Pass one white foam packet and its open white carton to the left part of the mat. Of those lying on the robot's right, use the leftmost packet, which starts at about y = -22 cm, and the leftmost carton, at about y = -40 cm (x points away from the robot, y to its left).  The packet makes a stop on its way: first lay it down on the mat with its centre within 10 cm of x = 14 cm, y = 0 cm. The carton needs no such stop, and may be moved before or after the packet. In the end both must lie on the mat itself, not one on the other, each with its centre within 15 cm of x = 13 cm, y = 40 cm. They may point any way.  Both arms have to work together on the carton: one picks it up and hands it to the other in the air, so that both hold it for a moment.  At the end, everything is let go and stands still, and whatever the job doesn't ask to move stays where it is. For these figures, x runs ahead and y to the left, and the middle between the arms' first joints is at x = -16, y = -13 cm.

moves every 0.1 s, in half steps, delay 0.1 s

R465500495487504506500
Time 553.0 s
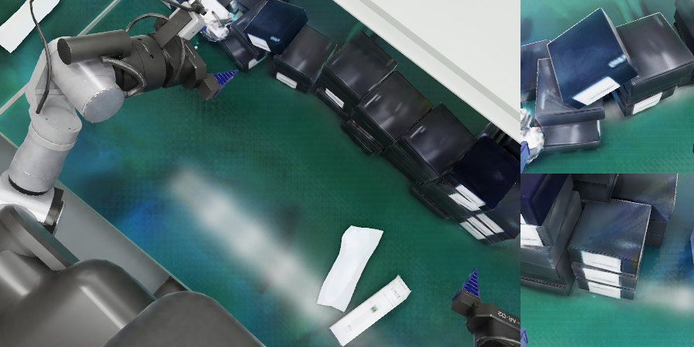C578 R600706248535559573590501456104e546679144 L477705353566558548558502418104e396693275

R431498493474506515500
R404488500468504518500
R399490497465506519500
R396490497463504518500
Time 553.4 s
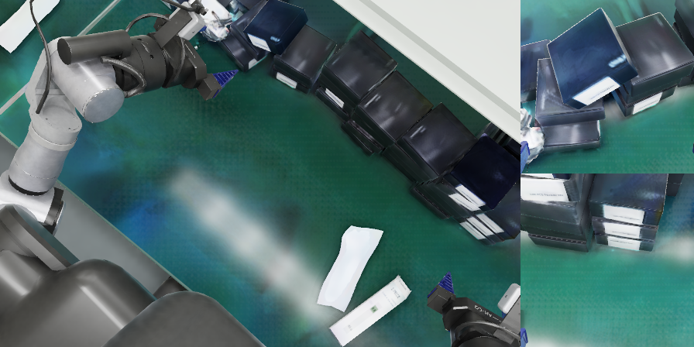C578 R585707246531576557586503450104e553676151 L477705353566558548558502418104e396693275

R396490497463504518500
R401490498466504517500e567444597
R404490500468504518500e572404582
R425494492470504515500
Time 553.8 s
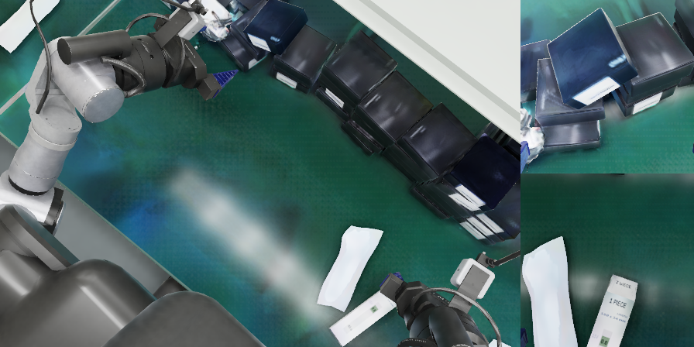C578 R563706244520592534583503444104e566669169 L477705353566558548558502418104e396693275

R440494494475502510500
R469498497485500505500e518458537
R496498500e508478510
hold
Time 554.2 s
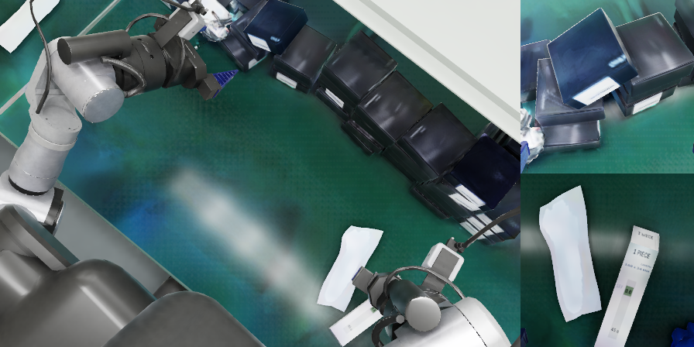C578 R553705243514597520582500443104e573656180 L477705353566558548558502418104e396693275

hold
hold
R491534485504510498465
R484566469505518496465
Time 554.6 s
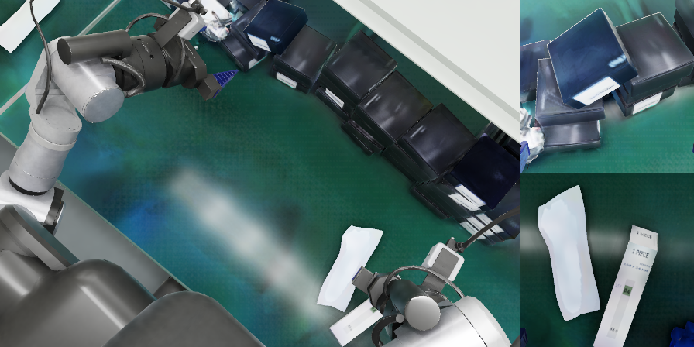C578 R553706243515597521581500441098e573656179 L477705353566558548558502418104e396693275

R471592452505518496477e489520444
R470598449506520494495e487516445
R467600442503520495500
R465598446505520496500
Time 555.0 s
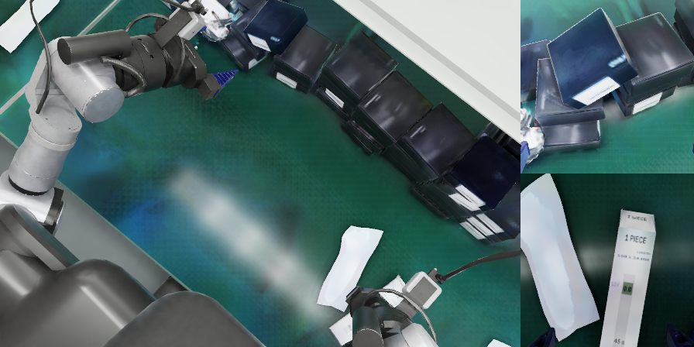C578 R550723236524594523570499429069e570661170 L477705353566558548558502418104e396693275

R465588453504518498500
R466578456501516498500e472532469
R476562467501512498500e480522479
R483552471501508498500
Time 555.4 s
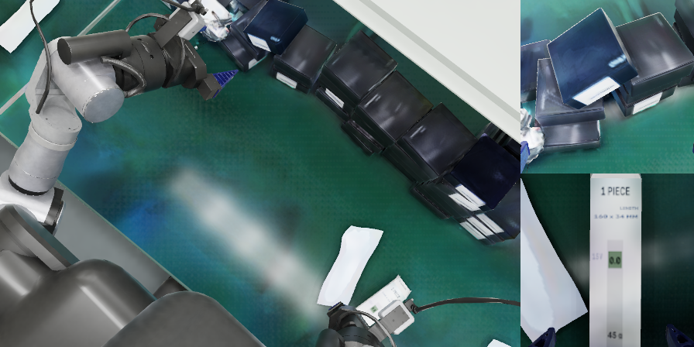C578 R545740227531592523560500420069e564670162 L477705353566558548558502418104e396693275

R489528484
R492510490
hold
hold
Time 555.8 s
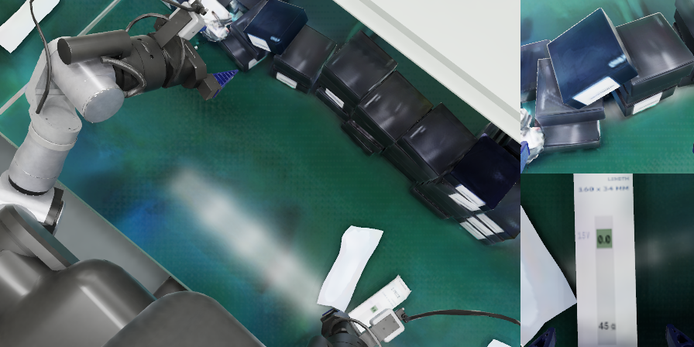C578 R543745225532592523558500419069e562672160 L477705353566558548558502418104e396693275

hold
R498524499
R498546499
R496550495
R498542496
R497532498
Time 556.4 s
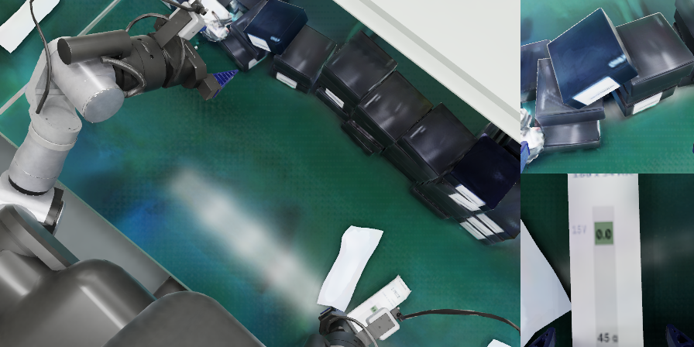C578 R543752225532592523558500419069e560674159 L477705353566558548558502418104e396693275

R498524496
R498512499499500502460
R498504499499500502460
R499500502500500500473
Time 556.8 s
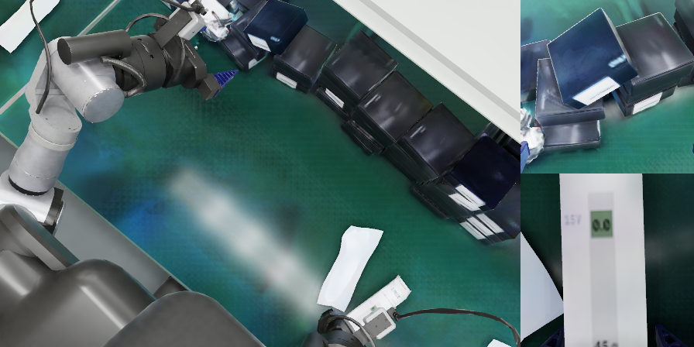C578 R543756224531592523558500418050e559675159 L477705353566558548558502418104e396693275

R502500501500500500486
R501500503500500500487
R502500501500500500487
R505480503
R507460504
R508442510
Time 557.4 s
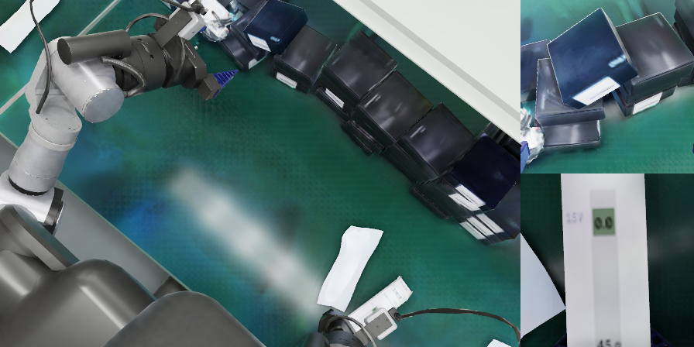C578 R543754224531592522558500418042e560674159 L477705353566558548558502418104e396693275

R507438511
R507460511
R503486507
hold
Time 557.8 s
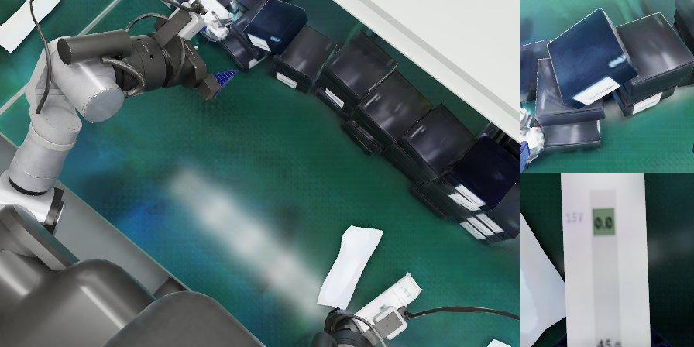C578 R544745226531592522558500418042e562671161 L477705353566558548558502418104e396693275

hold
hold
R490486517500488500490 L503502483502508501465
R482474533502474501490 L507504465501518503465
R477470542504462500490 L509504451502524504478
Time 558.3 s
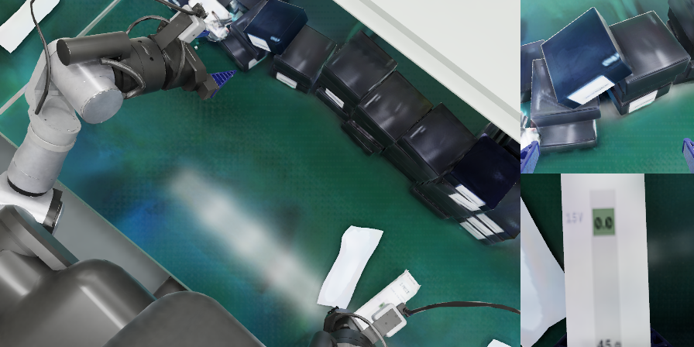C578 R543743228530592524563500422042e563671162 L478705351568558545554502416082e395693275

R479474539503454499490 L509504447502526504495
R478476536500452500490 L508506444502526504500
R480476537502454501490 L509506442504528505500
R479478539503452499490 L510506441503528507500
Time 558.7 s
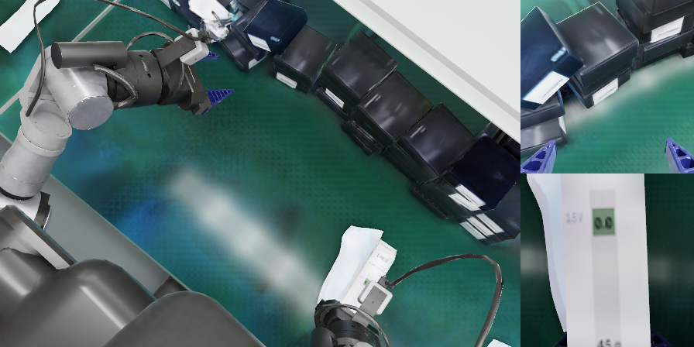C578 R538738235520592533585501447042e567667166 L480706340574559533537505407070e391691273

R480480540503452499490 L509506442501528505500
R479484539503454499490 L510506441502528504500
R483486539503454499490 L509508442501528505500
R480486540500454500490 L510506441501528505500
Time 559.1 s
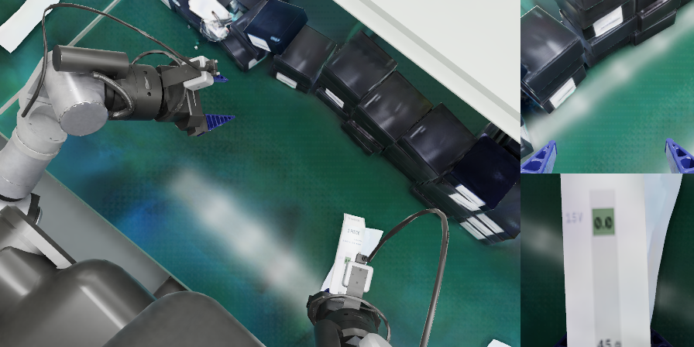C578 R533734243506591540598502480042e570661170 L482707328577561518517508402070e388689273

R485486540501454498490 L509506442504528505500
R481488542503454499490 L510506441502528504500
R480490540503454499490 L510506441501528505500
R479492541503454499490 L510506441503528507500
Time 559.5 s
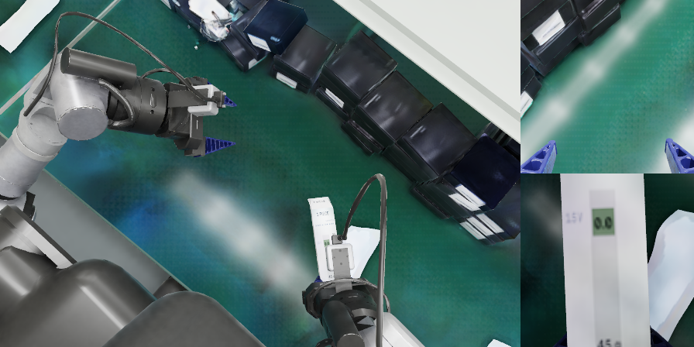C578 R529731251492591541599502516042e573657176 L484709316578563503496510401070e386688274

R478492543502454501490e500500538 L510504441502530504500
R480492544500454500490e498502541 L510504441502530504500
R481490547503456499490 L509506442502528504500
R481490547503456499490 L510504441502528504500
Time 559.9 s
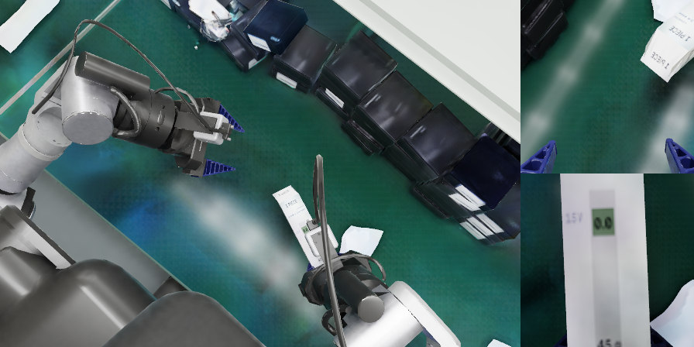C578 R524730259478591536587501549042e573656184 L486710304575566489476511404070e387686277

R479494541502454501490 L511504443502526504500
R482494541502456501490 L510504450502526504500
R483494539501460498490 L508504453502524504500
R484494535501464498490 L508504460502520504500
